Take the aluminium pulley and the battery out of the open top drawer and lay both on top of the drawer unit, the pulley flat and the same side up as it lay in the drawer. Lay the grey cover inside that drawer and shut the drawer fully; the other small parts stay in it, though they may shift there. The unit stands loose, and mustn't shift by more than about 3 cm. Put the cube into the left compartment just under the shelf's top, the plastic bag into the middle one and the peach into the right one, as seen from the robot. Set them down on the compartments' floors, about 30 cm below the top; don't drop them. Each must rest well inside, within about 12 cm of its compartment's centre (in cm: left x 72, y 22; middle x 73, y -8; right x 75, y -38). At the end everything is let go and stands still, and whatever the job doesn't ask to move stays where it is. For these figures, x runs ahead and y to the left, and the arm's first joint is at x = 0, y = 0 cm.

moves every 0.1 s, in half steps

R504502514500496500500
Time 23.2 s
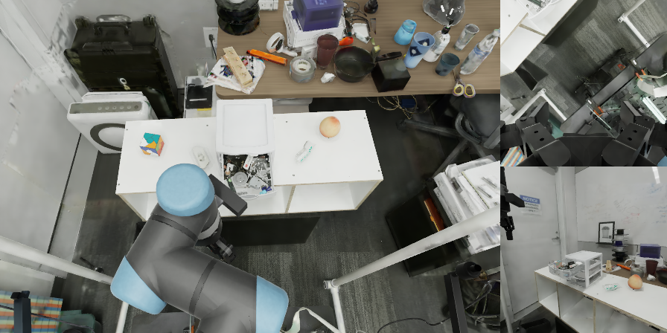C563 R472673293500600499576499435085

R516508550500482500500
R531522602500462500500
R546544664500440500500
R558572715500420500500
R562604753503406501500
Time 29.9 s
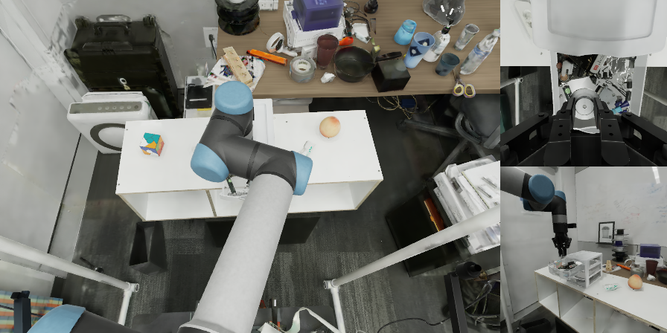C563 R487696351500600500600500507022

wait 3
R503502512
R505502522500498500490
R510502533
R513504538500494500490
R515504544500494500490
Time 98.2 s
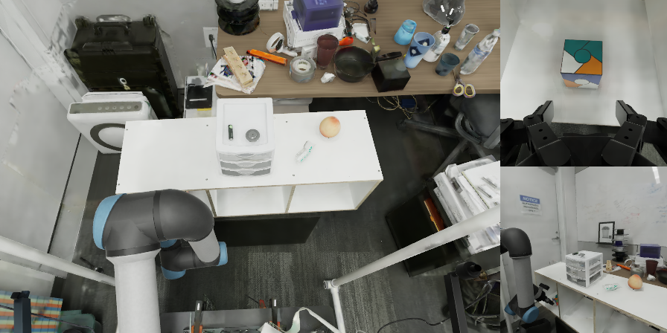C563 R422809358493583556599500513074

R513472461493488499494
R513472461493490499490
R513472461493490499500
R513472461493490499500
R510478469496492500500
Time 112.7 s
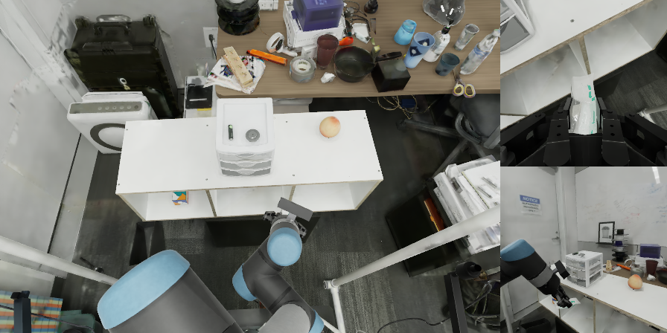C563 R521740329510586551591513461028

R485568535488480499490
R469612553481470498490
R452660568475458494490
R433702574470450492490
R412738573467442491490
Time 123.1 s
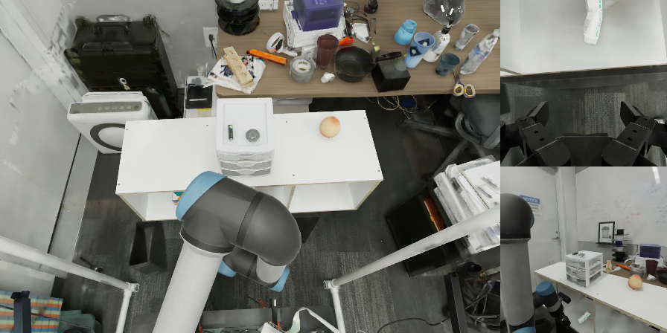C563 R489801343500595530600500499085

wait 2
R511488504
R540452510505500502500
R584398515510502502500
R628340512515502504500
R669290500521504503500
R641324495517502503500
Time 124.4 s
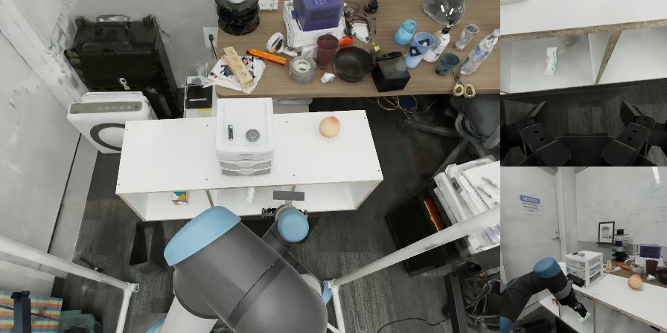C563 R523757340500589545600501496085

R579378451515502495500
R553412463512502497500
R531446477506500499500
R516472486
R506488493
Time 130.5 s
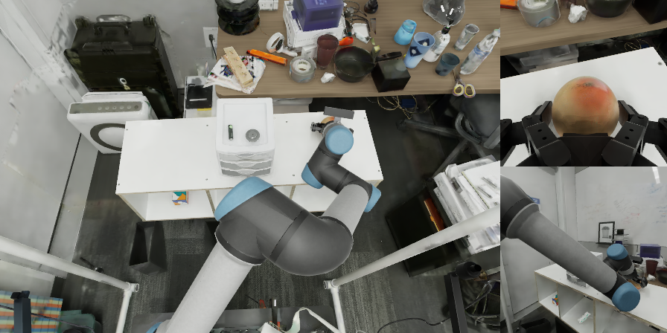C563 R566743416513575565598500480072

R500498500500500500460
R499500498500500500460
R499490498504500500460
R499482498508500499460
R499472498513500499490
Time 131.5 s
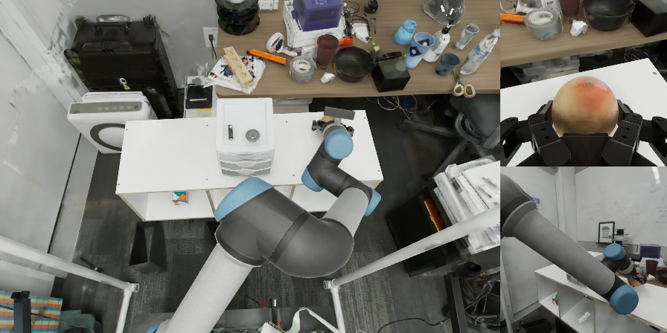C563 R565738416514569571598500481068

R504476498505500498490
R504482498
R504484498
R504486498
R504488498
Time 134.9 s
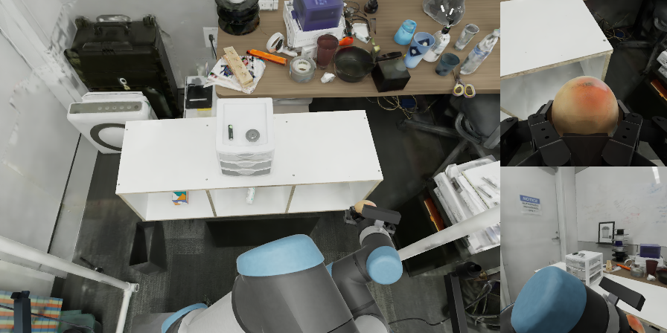C563 R583736333517571568597500476068

R518562553502490499490
R522606587504484500490
R522652617504478500490
R512698642504474500490
R505666617503478501490
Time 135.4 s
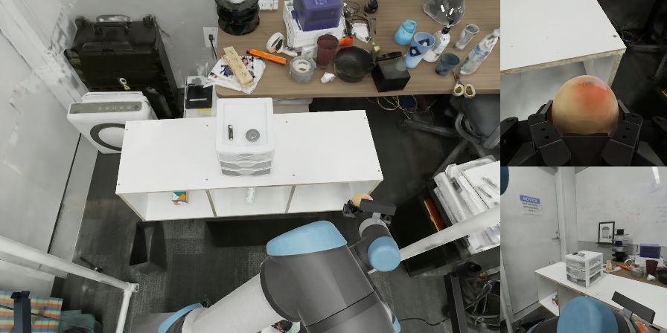C563 R586752346512569571599500484068

R488696624504476500490
R468722624504474500490
R469682597503480501490
R451708599503478501490
R434718591503478501490
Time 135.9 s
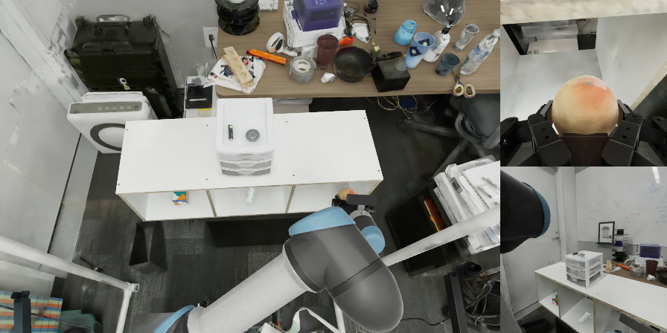C563 R583780362504568573600500495068

R421726587503476501490
R432678564502482499490
R434658552502484499490
R446620536502488499490
R460584523502492499490
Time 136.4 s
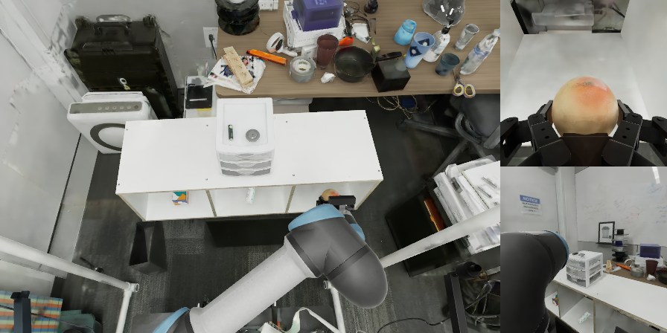C563 R574806372497567574600500504068

R472556515
R482534508
R489520505
R493514503
R495510502
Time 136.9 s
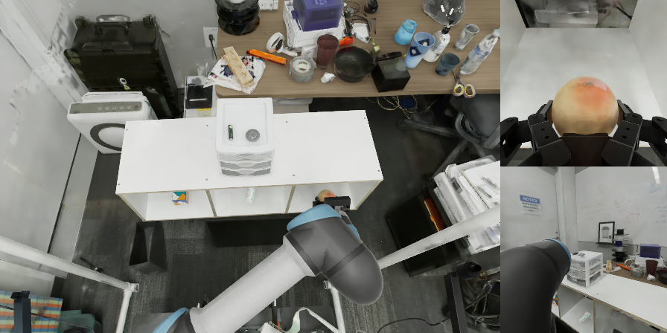C563 R572810373496567575600499506068

R495508502
R496506502
hold
hold
hold
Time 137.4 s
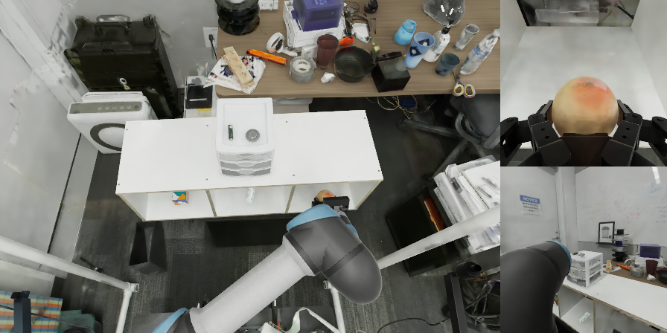C563 R571811373496567574600499506068

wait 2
R499500507496504502490
R495502518495508502490
R493504527494512501490
R492504536492516501490
R492506541491516500490
R490506542491518500490
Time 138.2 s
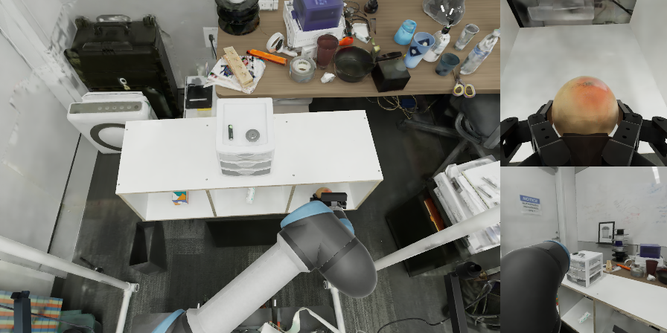C563 R570812377500569572600500500068

R489508543491518500490
R489508543491518500490
R489510543491518500490
R489510543491518500490
R490514540491516500490
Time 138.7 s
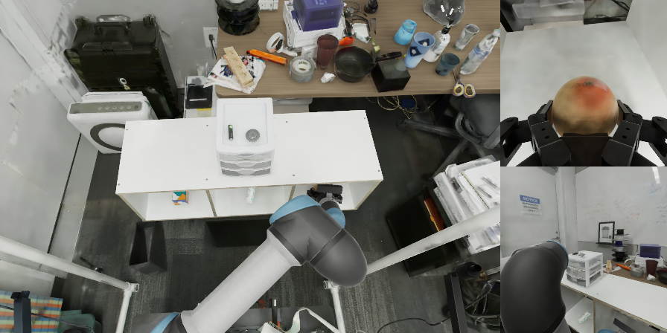C563 R568813383506573568600500491068

R491518539494514501490
R494520531496510500490
R496522526496506500490
R498520519
R499518513
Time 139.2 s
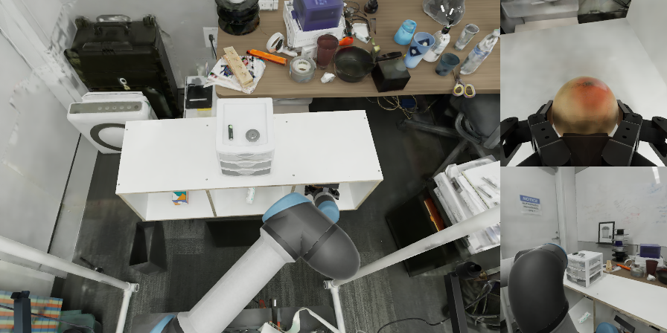C563 R568816388510574566599500486068

R500512509
R500508504
R501506502500500500518
R500504500500500500518
R499504498500500500518
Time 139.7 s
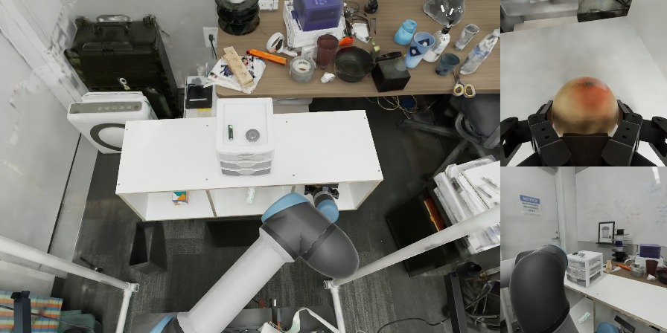C563 R568817389510575566599500486068

R499502498500500500518
R499494492500500500518
R497484484500500500505
R496476477
R498466472
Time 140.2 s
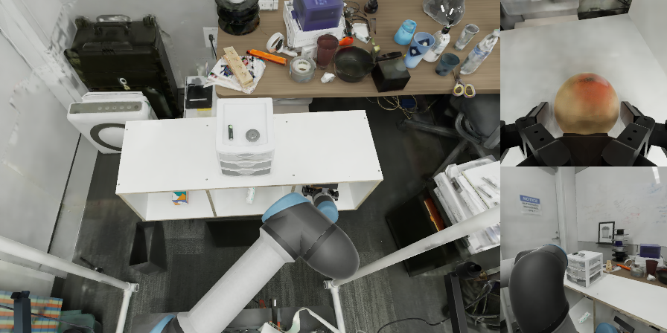C563 R567817387510575566599500486085

R499460470
R499456470
R499454470
R499454470
R499454470
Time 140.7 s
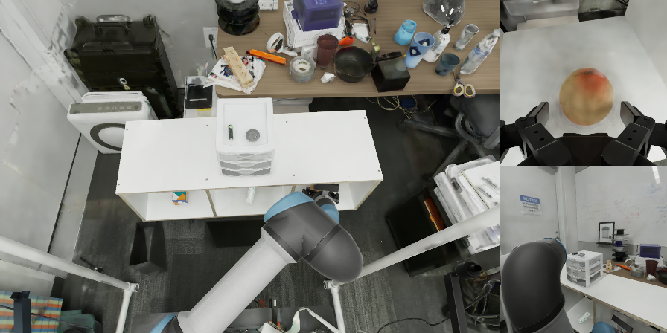C563 R566812382509575565599500486085

R501454469
R501454469
R501454469
R500462476
R501470484
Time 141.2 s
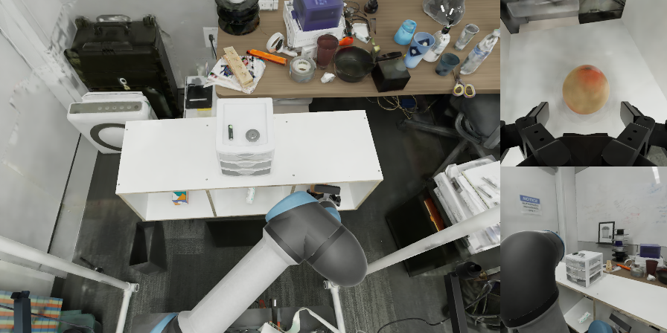C563 R565807378509575565599500486085

R503478492
R505484496
R504486498
R504488500
R503492501
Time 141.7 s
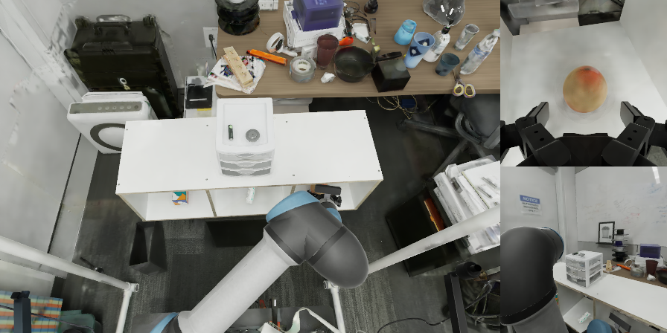C563 R566805377510575566599500486085

R503496501
hold
hold
hold
hold
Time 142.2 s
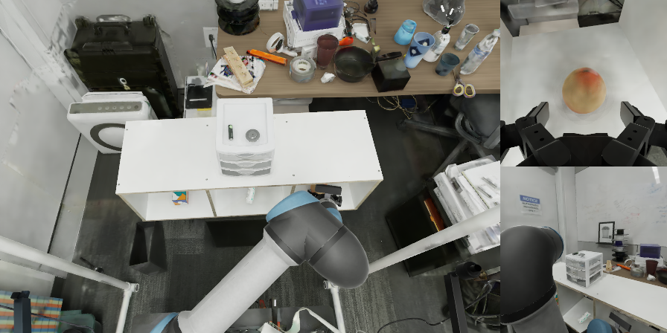C563 R566804377510575566599500486085

hold
hold
hold
hold
R497504499
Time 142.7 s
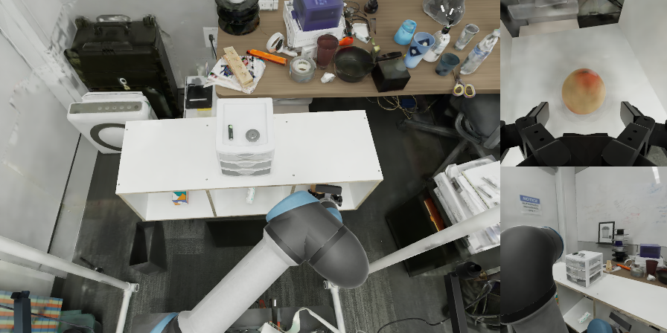C563 R566804377510574566599499486085

R497504499
R497504499
hold
hold
hold
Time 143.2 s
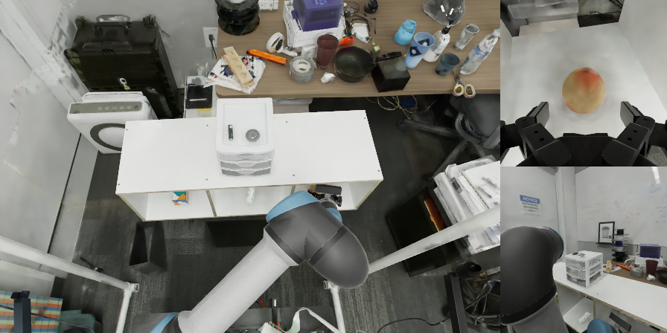C563 R566805377510575566599500486085

done
